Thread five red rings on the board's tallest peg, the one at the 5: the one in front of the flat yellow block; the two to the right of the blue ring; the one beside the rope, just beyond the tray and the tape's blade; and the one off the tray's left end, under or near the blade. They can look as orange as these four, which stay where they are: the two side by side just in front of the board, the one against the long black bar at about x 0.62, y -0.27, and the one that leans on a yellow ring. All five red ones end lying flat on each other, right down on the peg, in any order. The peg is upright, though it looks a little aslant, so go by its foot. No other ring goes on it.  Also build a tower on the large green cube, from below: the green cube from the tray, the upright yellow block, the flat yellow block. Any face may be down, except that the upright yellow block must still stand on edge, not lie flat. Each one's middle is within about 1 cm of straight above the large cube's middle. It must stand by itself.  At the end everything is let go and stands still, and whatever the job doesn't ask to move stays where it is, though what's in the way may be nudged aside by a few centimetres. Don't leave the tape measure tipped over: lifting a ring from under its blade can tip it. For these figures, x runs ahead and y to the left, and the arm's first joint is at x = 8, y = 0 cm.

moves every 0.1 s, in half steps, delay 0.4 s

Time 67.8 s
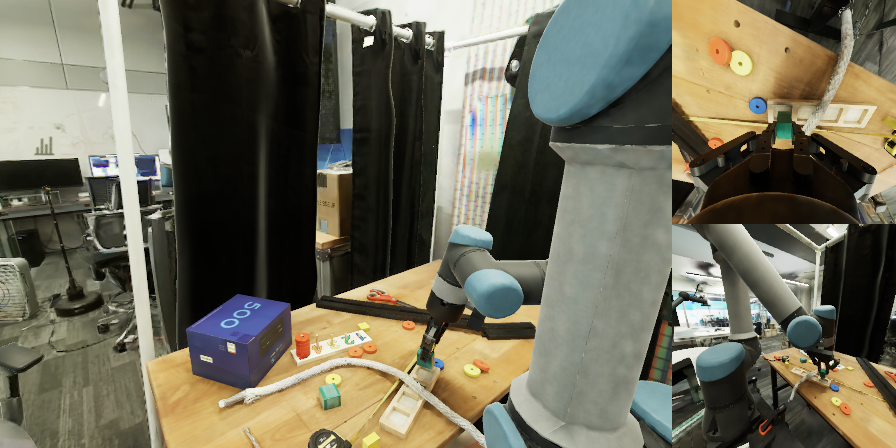C514 R549624412478597513445499416022

R500496506
R500498504
hold
hold
R486500499500494500490
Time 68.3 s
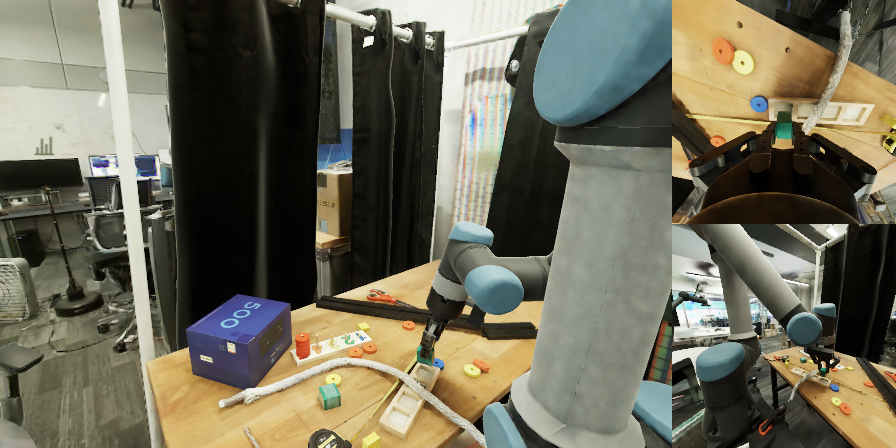C514 R549623412478597513445499416022

R446500498500476500490
R392500491500454500490
R343502479500432500490
R312504457500422500490
R301508437500416500490
